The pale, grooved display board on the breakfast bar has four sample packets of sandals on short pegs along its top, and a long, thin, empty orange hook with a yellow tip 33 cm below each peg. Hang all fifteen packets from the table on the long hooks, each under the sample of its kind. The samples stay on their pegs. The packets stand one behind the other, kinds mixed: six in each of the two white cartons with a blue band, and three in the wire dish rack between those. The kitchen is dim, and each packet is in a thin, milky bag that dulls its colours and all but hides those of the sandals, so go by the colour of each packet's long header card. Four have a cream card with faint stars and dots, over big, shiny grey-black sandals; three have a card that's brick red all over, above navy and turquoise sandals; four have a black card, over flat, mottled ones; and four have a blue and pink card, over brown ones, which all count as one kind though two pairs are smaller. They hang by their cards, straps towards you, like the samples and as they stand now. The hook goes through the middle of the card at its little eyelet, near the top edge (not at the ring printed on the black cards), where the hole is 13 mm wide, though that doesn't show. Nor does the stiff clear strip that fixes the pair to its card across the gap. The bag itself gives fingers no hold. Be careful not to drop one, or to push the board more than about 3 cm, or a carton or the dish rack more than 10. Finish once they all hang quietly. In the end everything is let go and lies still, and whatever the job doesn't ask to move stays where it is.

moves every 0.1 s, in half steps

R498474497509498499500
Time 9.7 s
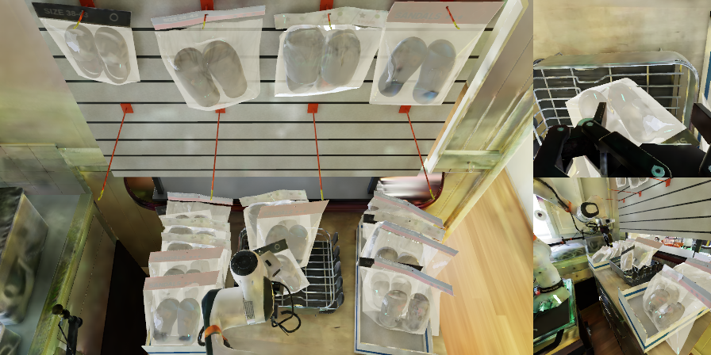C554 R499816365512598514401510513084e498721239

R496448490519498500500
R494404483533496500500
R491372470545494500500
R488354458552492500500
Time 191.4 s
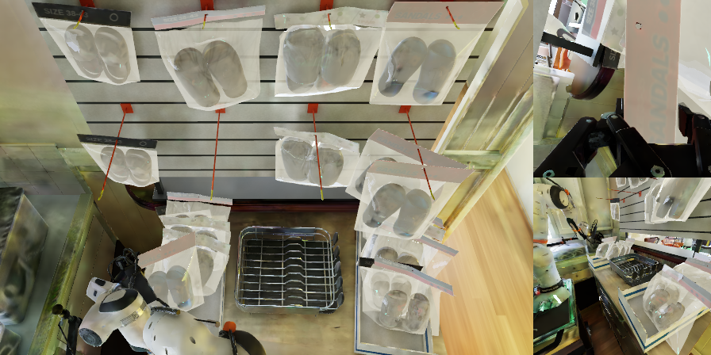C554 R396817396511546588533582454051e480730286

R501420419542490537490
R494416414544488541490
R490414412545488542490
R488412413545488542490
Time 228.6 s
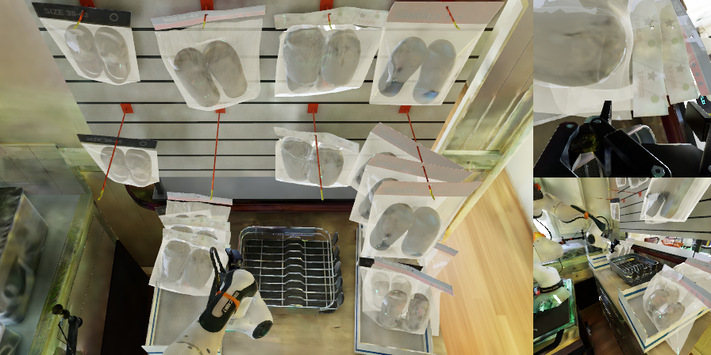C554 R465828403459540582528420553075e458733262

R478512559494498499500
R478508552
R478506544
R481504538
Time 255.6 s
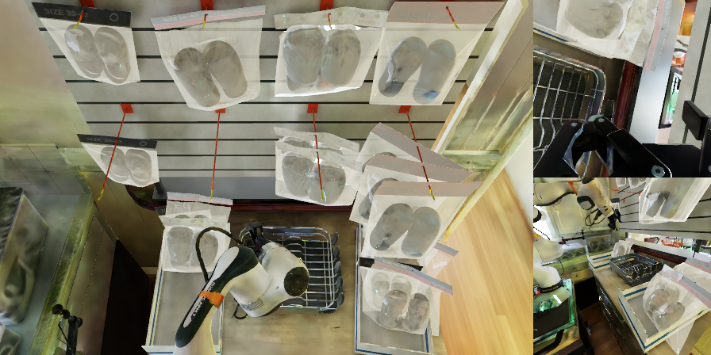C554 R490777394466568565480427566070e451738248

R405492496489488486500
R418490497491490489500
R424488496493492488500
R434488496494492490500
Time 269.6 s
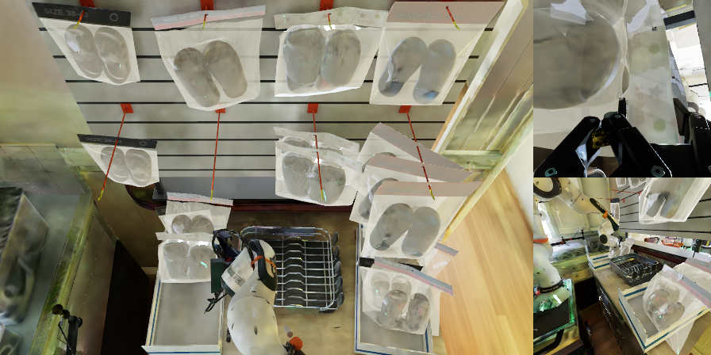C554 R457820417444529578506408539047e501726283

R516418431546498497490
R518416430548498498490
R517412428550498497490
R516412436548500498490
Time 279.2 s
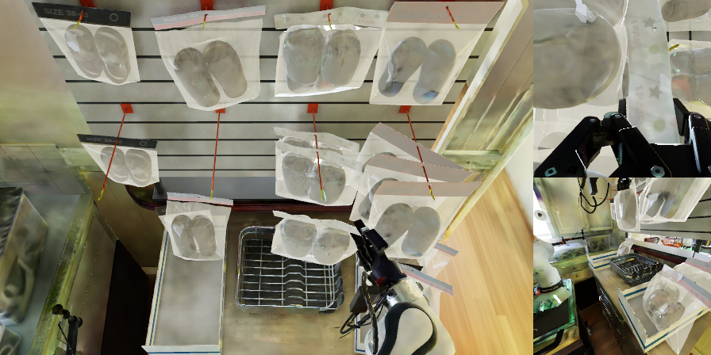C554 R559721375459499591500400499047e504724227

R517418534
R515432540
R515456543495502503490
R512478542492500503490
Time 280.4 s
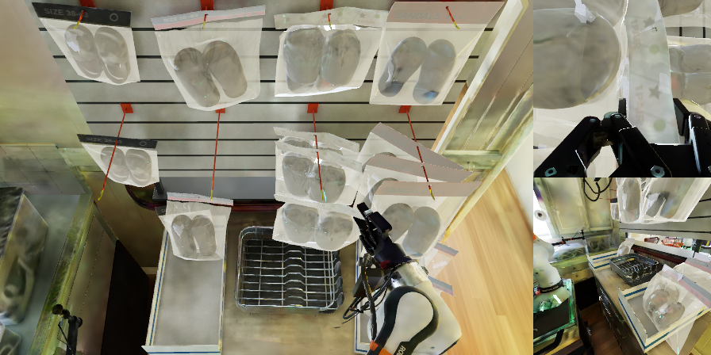C554 R560711380459499591500400499047e505722232

R506496513
R504498507
R504500502
R502500496
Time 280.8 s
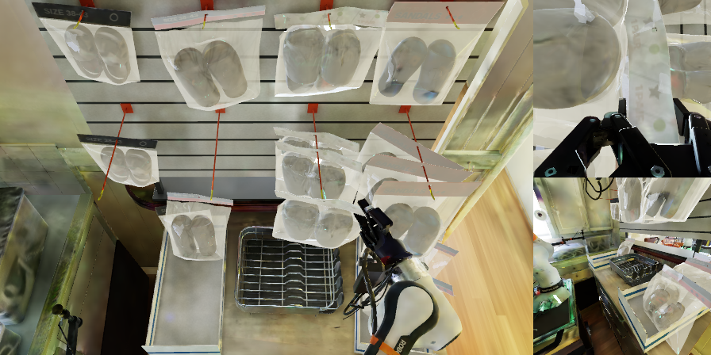C554 R560711382459500591501400500047e506722234

R501502494
R500502496
R497502495
R495502496
R495502496
R495502496
R495502496
R497502495
R496502500
R493500504
R491500513
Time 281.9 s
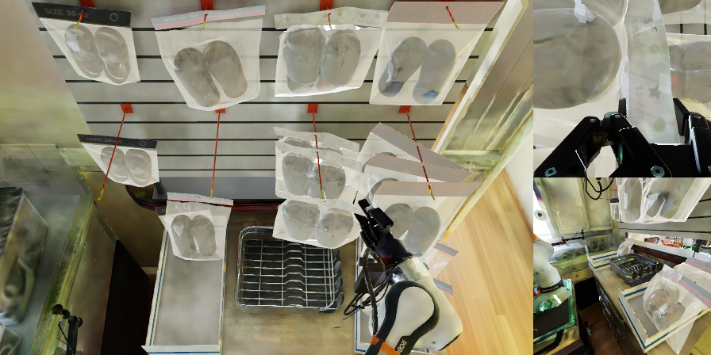C554 R560711382459500591501400500047e506722234

R492500517
R493500516
R498500520
R500500523
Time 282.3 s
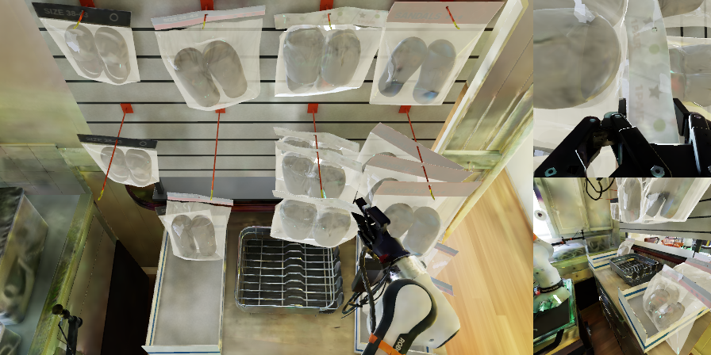C554 R559711383458500591501400500047e507722234

R500500523
R505504527
R508506528
R509504530
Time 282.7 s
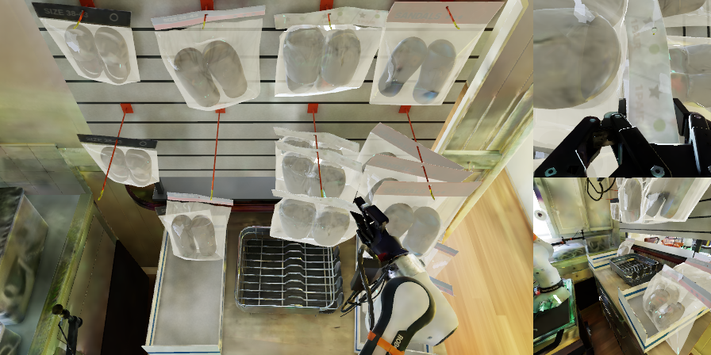C554 R558712384458501591501400501047e507722235

R507502526
R507498522
R506496520
R504496518
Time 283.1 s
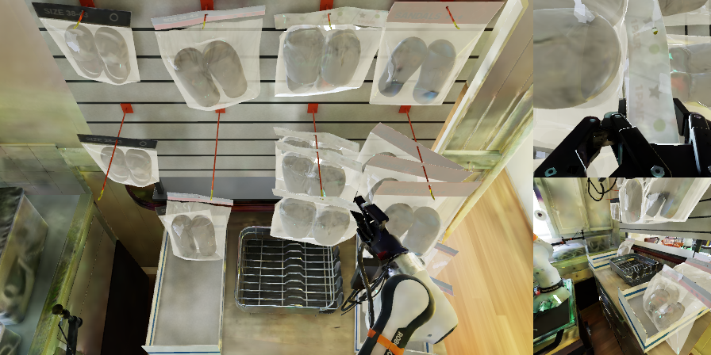C554 R559712385459501591501400501047e507722236

R506498517
R505498516
R505498511
R506498506
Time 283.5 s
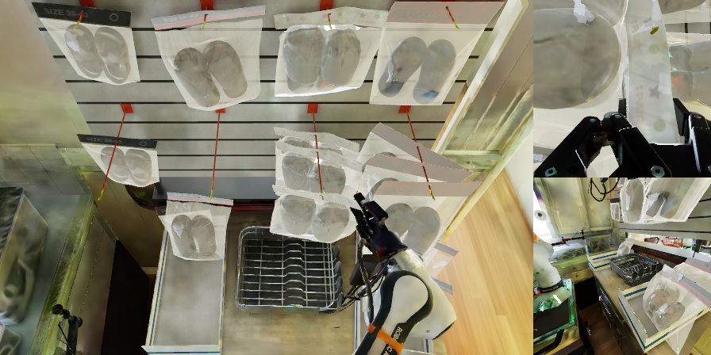C554 R559712388459500591501400501047e507721238

R504498500
R505498497
R502500496
R501500494
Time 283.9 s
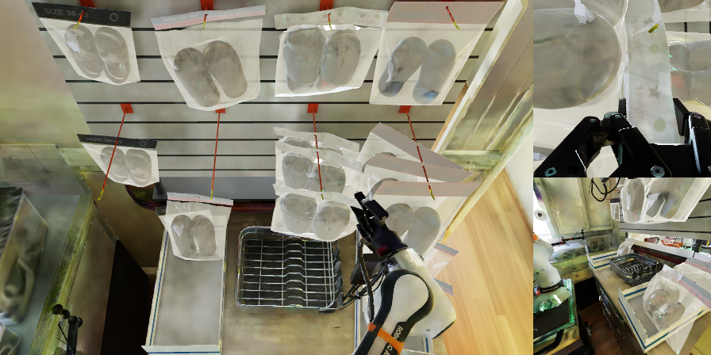C554 R559712388459500591500400500047e507721238

R501500494
R500502496
R498502497
R496502498
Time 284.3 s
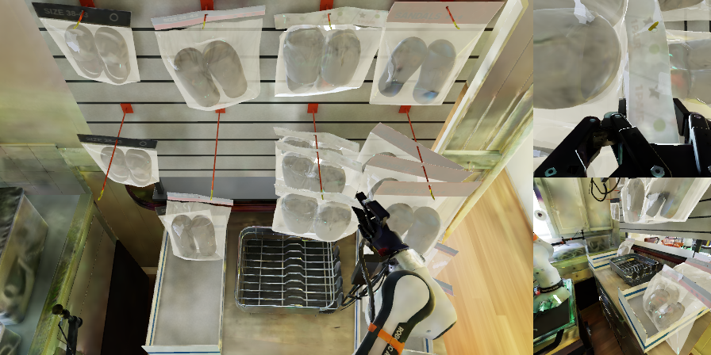C554 R560711388460500592500400500047e507721238

R496502498
R496502498
R496502498
R496502498
R497502511
R497502525500502500490
R499502555500508500490
R501504577499514498490
R504502575499514498490
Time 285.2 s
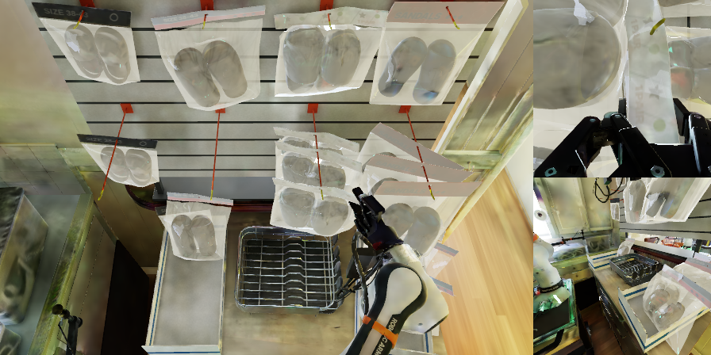C554 R558712393463500593501400500047e507721241

R506500574499514498490
R505496568499512498490
R503494562499510498490
R503492554501508497490
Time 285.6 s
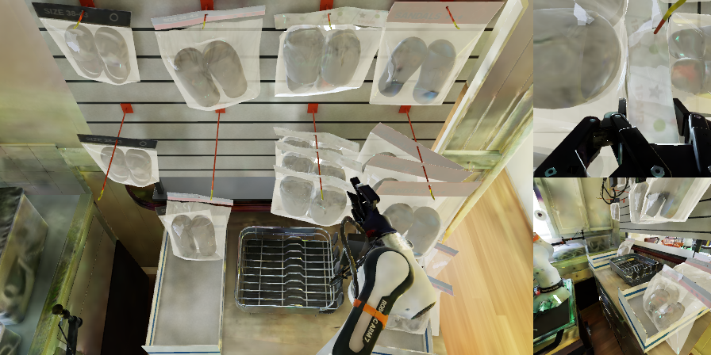C554 R559713401468500595501400501047e507720246

R504492545502506499490
R504492540
R504492537
R505492535
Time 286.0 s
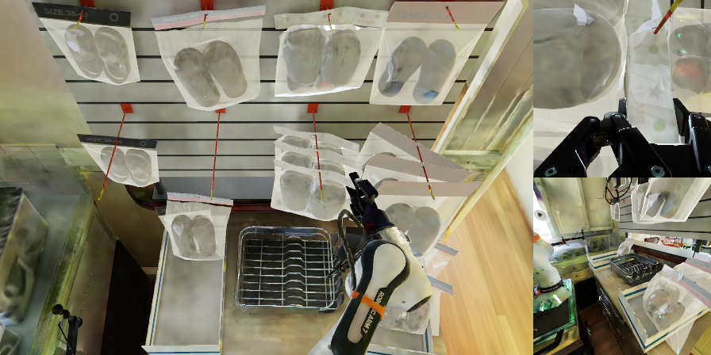C554 R558713405469500595501400500047e508720249

R503492536
R504492537
R504492533
R504492528
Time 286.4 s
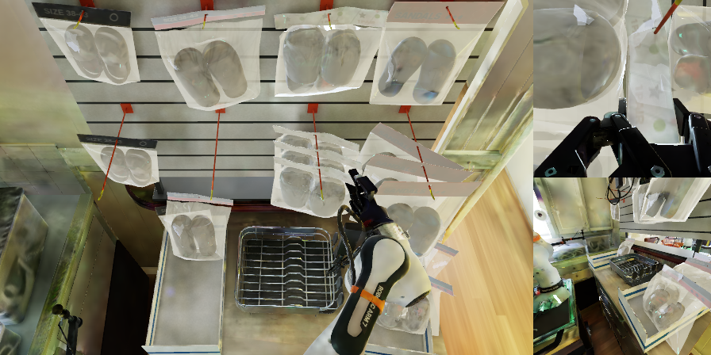C554 R558713408469500595501400500047e509720251

R505492523
R504492518
R504492514
R503492508
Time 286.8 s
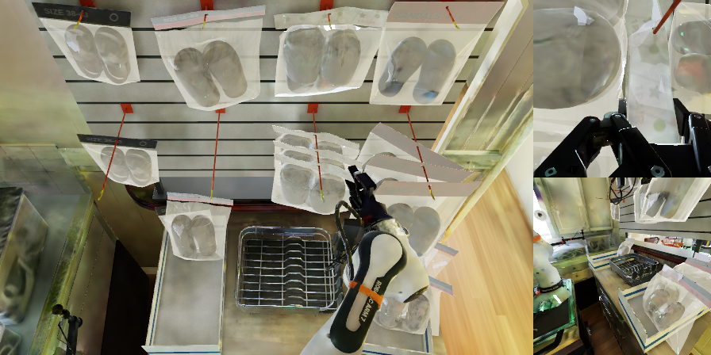C554 R558713410470500595500400500047e509720253

R504494502
R504496500
R503498498
hold
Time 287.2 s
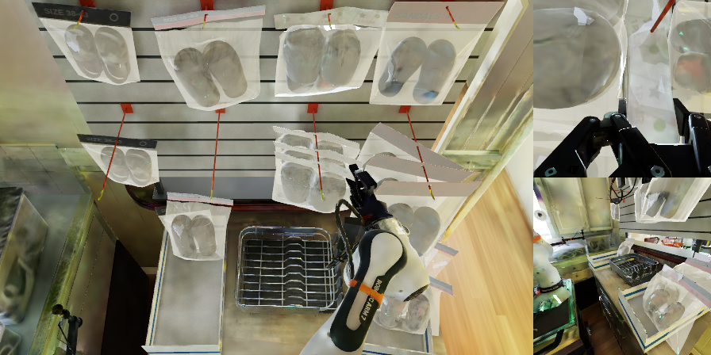C554 R559712411470500595500400500047e509720253

hold
R499500498500502500524
R499500498500502500524
R499502498500502500524
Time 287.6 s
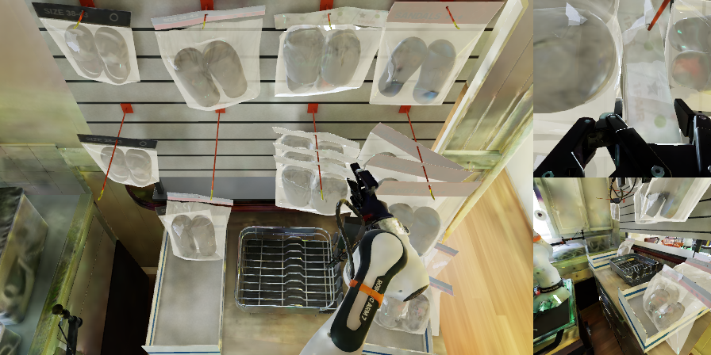C554 R559711411471499596501400499058e509720253

R498506497499500498517
R496514498496500498508
R496514498
R496514498
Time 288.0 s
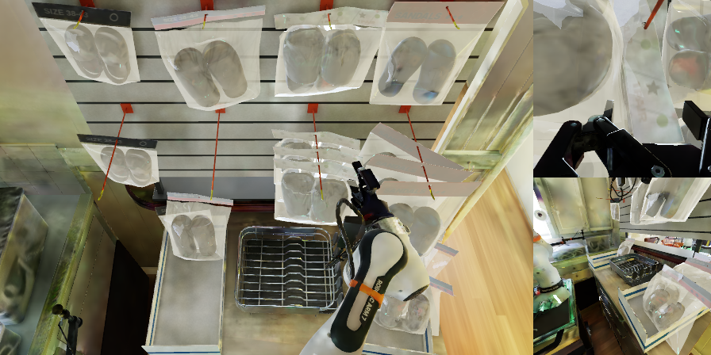C554 R560710411471499596501400499070e509720253

R496514498
R496514498
R496512498
R498506497
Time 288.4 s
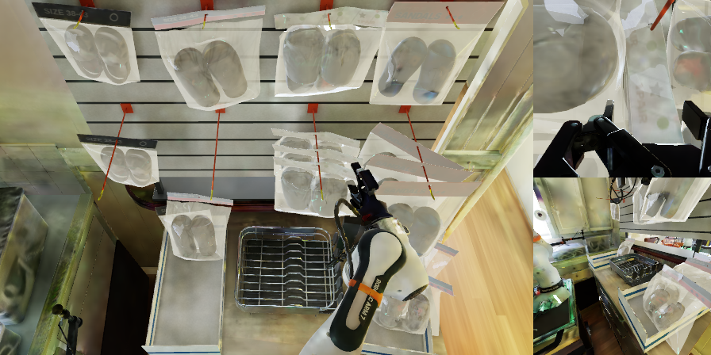C554 R559712411471500596500400500070e509720253

R500502496
R505498478
R509498461
R513502433
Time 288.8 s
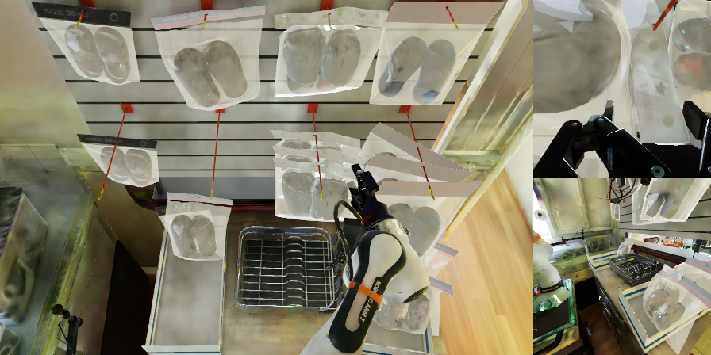C554 R560712409471501596499400501070e509720251

R513508412
R505508414
R497516408502496503500
R486522402502494503500
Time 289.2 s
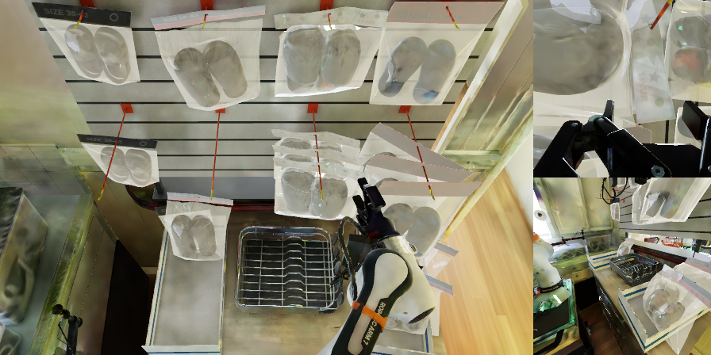C554 R562714398474501596499400501070e507720243

R483528397502492503500
R484522418501492502500
R474524417501492502500
R466526415500492500500
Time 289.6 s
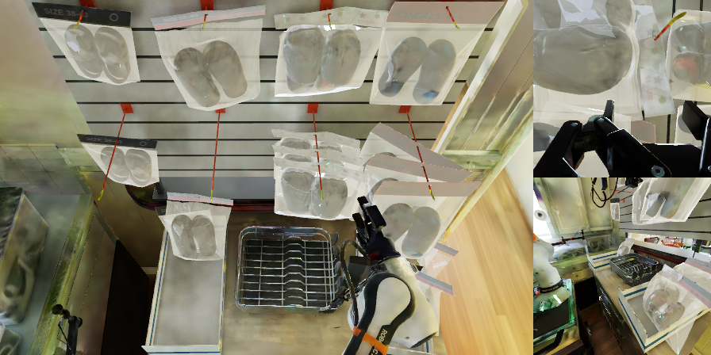C554 R561718387473502596499400502070e504722233

R466526422500494500500
R445526431494492499500
R426528442489492497500
R432522460487492499500
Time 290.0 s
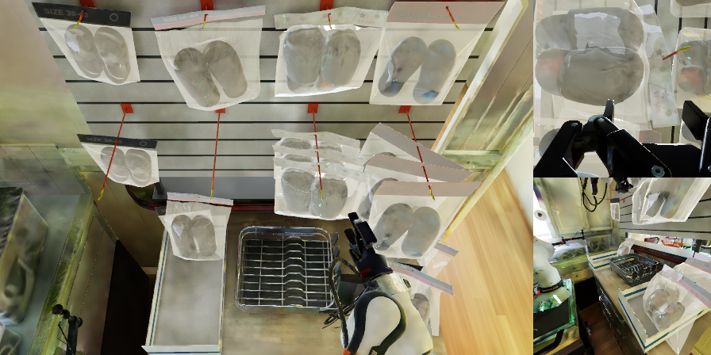C554 R554722378470506595496400505070e499725224

R425518478484492501500
R423518494481494500500
R416520505478496499500
R414524514476498499500
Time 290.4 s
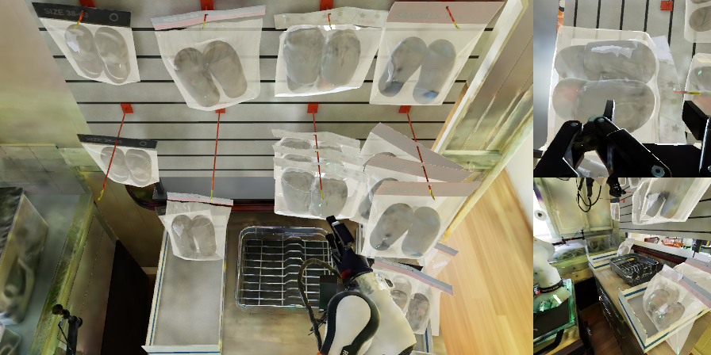C554 R541726378467516593492401514070e495727220

R416526517476500499500
R420526519474500500500
R446518512479502501500
R450522515481502500500
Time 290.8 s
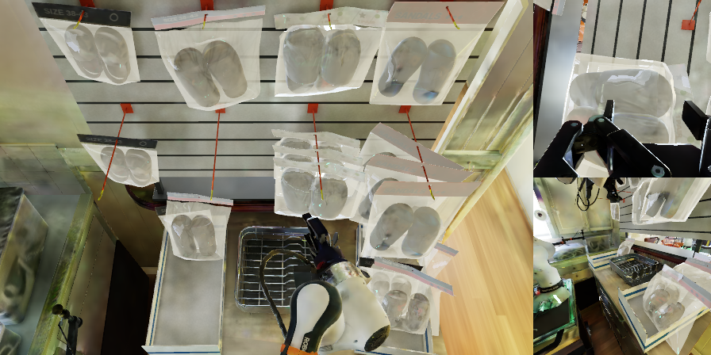C554 R528730381466527590487404524070e491727221

R447528517478504499500
R437534523476504499500
R451526519481504500500
R452528521481504500500
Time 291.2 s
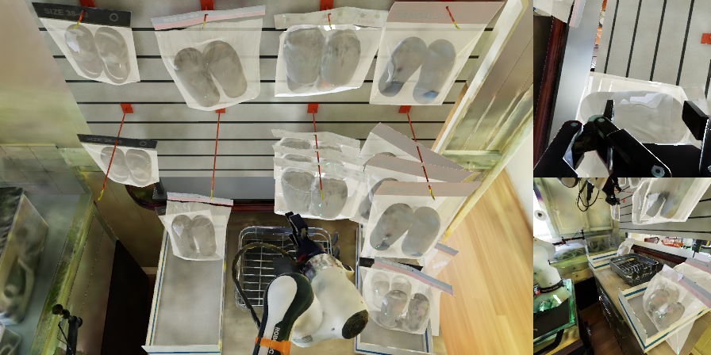C554 R517735384467537587483407533070e488727222

R451534524480506498500
R443542529477506498500
R458534527481506500500
R457536529481506500500
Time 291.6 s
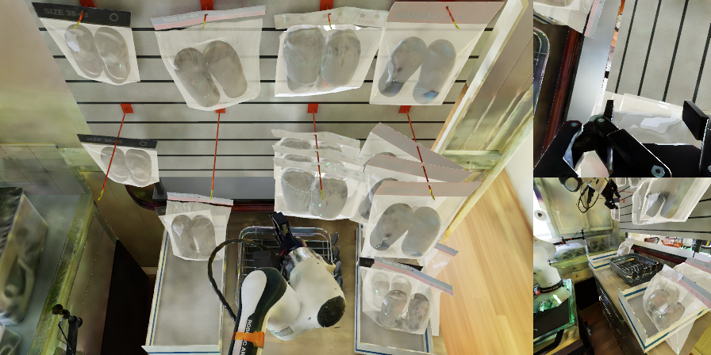C554 R508741387469546583479411541070e485727223

R457540534480506498500
R447546540477506498500
R458534535481506500500
R458532538482506502500
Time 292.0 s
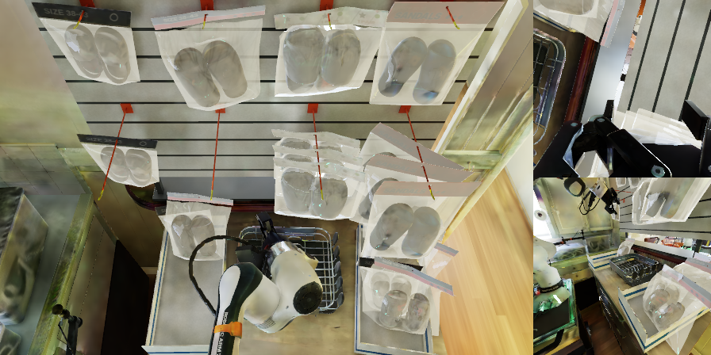C554 R499748390472555579475417550070e482727226

R454532540482506502500
R446538546481506500500
R460528542485506502500
R455528542486506504500
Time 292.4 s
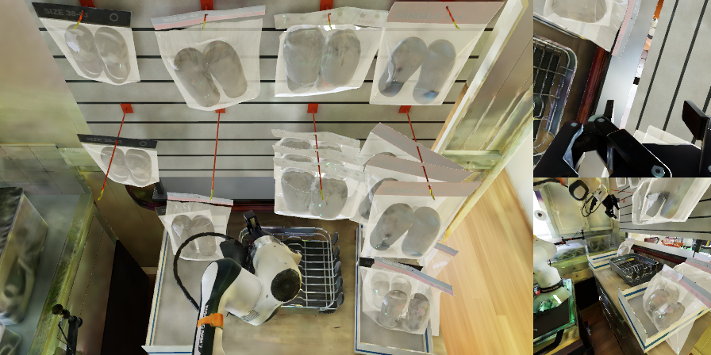C554 R490755393475562574473422556070e481726230

R454532543486506504500
R443538545483506503500
R454528540486504504500
R453528541486504504500
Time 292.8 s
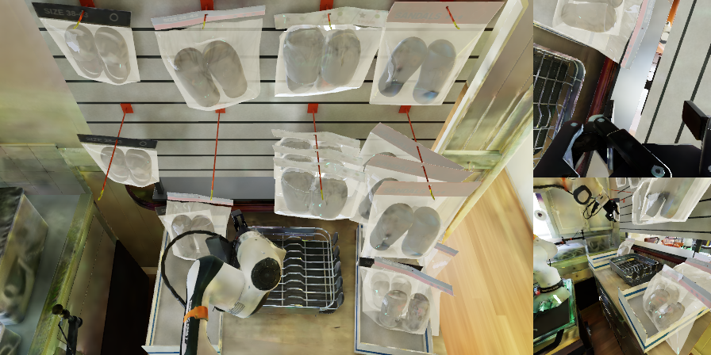C554 R482762396476567570471426561070e479725234

R449530543485504507500
R443534545485504507500
R452526540488504507500
R458522538490504506500
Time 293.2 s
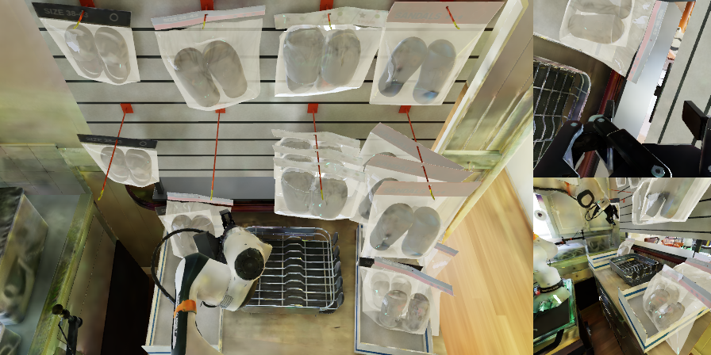C554 R473768399477572566469430565070e479724239

R466516536490504506500
R469512533491504508500
R472510531491504508500
R478506528494506509500
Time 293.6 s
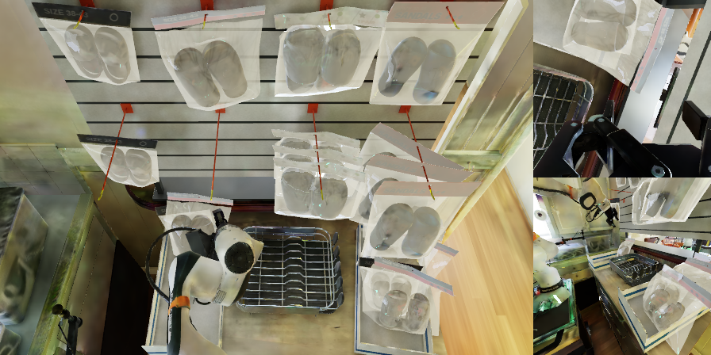C554 R468772402477574563468433567070e479724243

R482502528494506509500
R485500526494506509500
R487500525494504509500
R487500525494504509500
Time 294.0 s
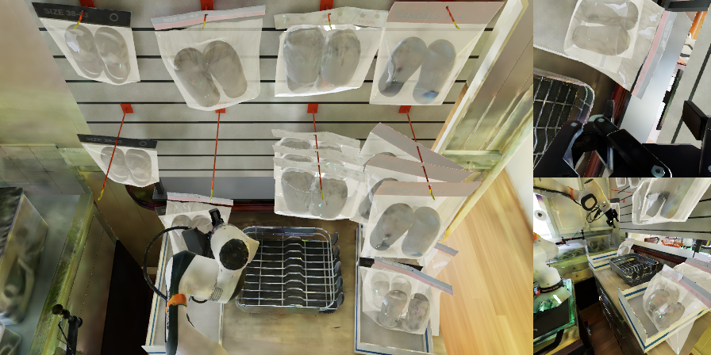C554 R465774403478575562468434568070e479723245

R486500523494504509500
R490496522495506508500
R494492520496506509500
R499490517498506508500
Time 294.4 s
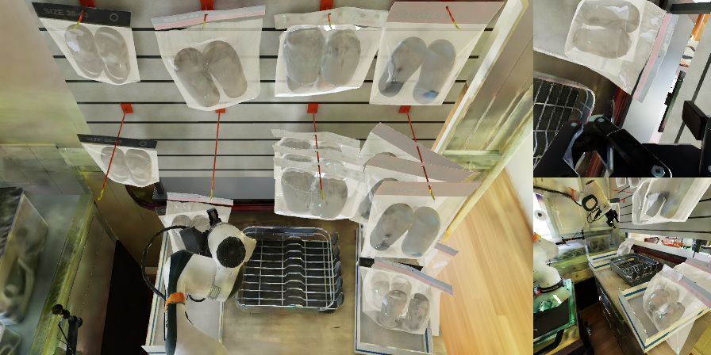C554 R464775404478576561468435569070e479723246

R501490516498506508500
R501490516498506508500
R501490516496506509500
R501492513497504507500
